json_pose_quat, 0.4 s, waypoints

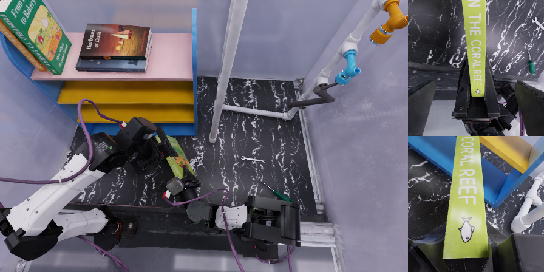R 198 35 138, 89 46 0, 41 -80 44, 23. L 198 90 230, 35 -30 -89, 44 -79 44, 96. Camera -28 -41 903, 44 0 -90, 4 -100 2
{"right": {"position": [0.198, 0.035, 0.138], "rotation": [0.010, -0.631, -0.316, -0.709], "gripper": 0.023}, "left": {"position": [0.198, 0.090, 0.230], "rotation": [0.198, 0.935, 0.261, 0.134], "gripper": 0.096}}

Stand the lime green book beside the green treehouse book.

{"right": {"position": [0.198, 0.036, 0.139], "rotation": [0.013, -0.631, -0.315, -0.709], "gripper": 0.000}, "left": {"position": [0.217, 0.073, 0.185], "rotation": [0.200, 0.934, 0.263, 0.134], "gripper": 0.086}}
